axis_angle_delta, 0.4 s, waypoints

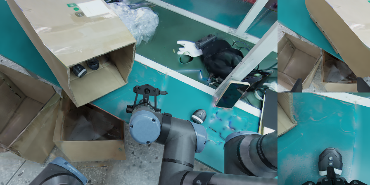R 366 -65 68, 52 -10 -84, -19 -98 0, 2. L 376 378 433, 49 2 -87, 0 -100 -3, 88. Camera 77 9 756, 46 -8 -88, -8 -100 4

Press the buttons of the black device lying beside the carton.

right position: 2.9 -0.8 -1.4; rotation: -0.67 0.47 0.58 0.2; gripper: 0.2
left gripper: 8.8
